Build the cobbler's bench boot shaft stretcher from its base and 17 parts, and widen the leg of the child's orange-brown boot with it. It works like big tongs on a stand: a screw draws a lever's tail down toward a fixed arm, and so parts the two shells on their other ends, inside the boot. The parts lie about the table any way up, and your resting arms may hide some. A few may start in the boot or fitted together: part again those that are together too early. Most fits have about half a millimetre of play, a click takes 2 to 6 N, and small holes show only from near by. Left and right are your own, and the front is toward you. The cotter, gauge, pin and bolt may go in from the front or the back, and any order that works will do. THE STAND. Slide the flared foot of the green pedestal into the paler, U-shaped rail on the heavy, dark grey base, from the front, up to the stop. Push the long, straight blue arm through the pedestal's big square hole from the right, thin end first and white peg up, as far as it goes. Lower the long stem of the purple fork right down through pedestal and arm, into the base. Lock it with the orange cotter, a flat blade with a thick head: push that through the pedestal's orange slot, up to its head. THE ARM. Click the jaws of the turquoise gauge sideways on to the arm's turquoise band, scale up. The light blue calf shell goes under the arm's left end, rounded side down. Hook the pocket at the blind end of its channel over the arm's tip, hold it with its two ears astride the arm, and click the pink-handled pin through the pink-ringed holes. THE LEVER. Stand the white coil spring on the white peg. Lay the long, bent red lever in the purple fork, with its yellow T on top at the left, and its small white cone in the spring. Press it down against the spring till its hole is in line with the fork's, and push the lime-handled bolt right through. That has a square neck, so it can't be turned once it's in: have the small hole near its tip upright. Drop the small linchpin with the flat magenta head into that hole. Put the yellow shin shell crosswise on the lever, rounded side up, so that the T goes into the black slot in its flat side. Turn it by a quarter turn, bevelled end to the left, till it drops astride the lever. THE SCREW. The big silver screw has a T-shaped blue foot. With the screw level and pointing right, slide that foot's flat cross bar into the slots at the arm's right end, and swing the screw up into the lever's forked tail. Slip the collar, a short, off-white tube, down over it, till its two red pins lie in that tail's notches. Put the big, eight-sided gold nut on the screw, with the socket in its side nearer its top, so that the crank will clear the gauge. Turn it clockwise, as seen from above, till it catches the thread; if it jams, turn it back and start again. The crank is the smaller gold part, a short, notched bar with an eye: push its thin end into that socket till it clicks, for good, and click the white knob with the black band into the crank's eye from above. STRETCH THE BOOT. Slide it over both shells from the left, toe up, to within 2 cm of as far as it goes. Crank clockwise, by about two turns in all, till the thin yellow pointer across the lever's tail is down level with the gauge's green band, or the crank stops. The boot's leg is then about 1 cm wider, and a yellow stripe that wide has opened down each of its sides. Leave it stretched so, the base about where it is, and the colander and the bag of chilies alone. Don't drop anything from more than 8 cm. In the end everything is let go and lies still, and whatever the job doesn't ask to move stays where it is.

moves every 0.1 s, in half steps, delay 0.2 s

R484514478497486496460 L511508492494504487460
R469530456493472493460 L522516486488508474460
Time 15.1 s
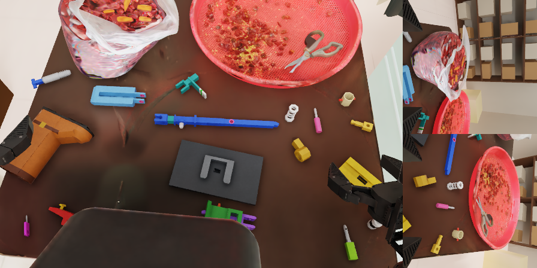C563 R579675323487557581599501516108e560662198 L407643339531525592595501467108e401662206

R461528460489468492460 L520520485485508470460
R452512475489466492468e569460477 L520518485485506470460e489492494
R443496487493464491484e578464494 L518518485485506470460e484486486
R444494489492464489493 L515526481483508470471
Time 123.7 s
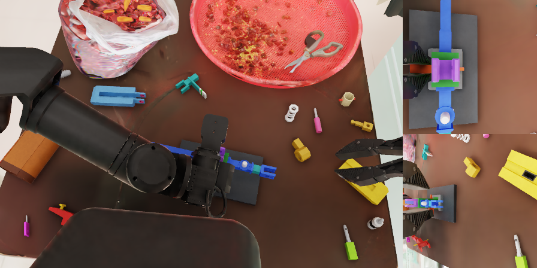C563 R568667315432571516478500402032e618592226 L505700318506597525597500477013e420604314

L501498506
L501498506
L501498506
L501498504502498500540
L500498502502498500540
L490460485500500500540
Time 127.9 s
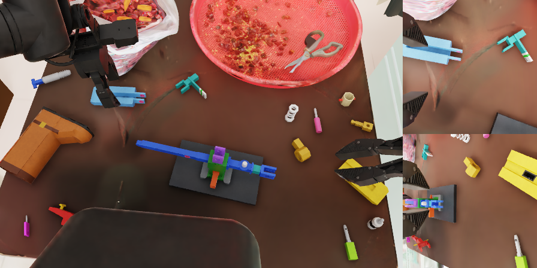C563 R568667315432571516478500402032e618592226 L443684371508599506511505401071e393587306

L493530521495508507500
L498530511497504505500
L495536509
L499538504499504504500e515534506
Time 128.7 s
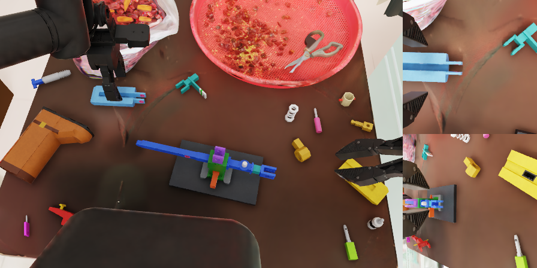C563 R568667315432571516478500402032e618592226 L442695381501600502498502400071e406596312

L500520500
L500522500498502502500
L502520500
L502516498
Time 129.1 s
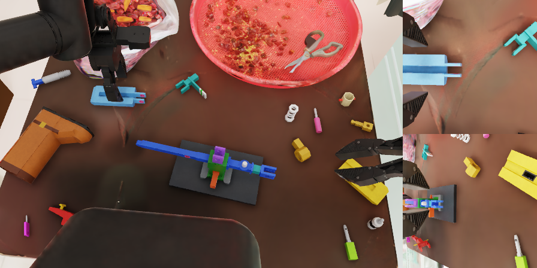C563 R568667315432571516478500402032e618592226 L442698382501600501496501400071e408599312

L499510496
L499508496
L499508496
L501508494
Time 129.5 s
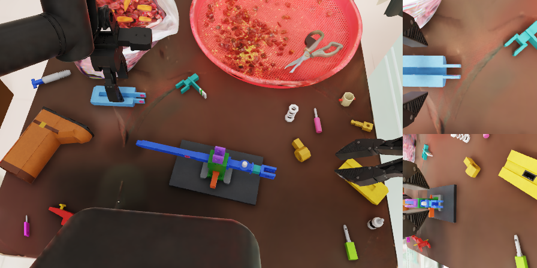C563 R568667315432571516478500402032e618592226 L443699382501600501496501400071e409600313

L501508494
L501506496
L500504498
hold
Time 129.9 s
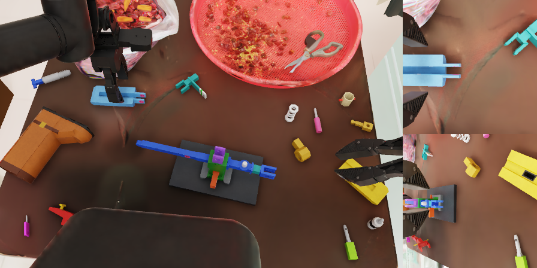C563 R568667315432571516478500402032e618592226 L443699382501600501496501400071e409600313

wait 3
L500512500
L500522498
L499524496
L498514500
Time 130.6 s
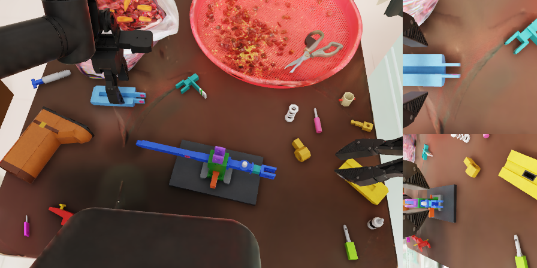C563 R568667315432571516478500402032e618592226 L443701382501600501495501400071e410601313

L500510502
L500510502
L500514500
L498514500
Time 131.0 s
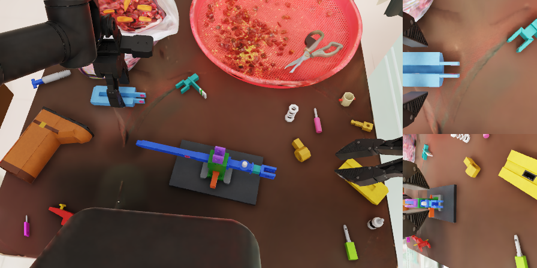C563 R568667315432571516478500402032e618592226 L443705382501600500495500400071e410603313

L500512500
L500508502
L500504502
hold
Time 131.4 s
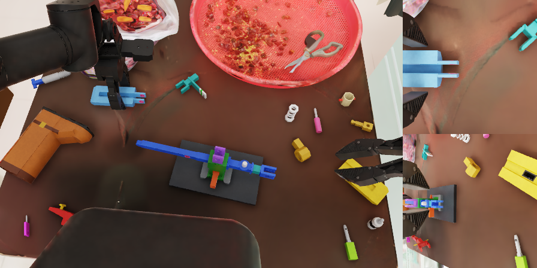C563 R568667315432571516478500402032e618592226 L442707381500600500495500400071e411605313

hold
hold
L502498502500502500473
L502498502500502500473
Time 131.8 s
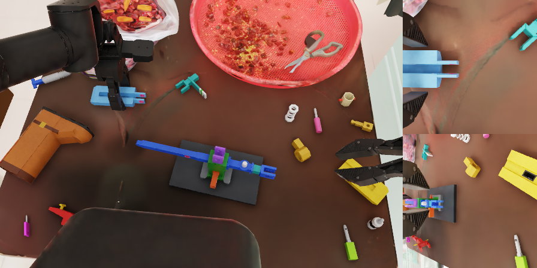C563 R568667315432571516478500402032e618592226 L442708381500600500495500400071e411605313

L500500500500500500480
L500500500500500500489
L500500500500500500489
L500500498498500500489
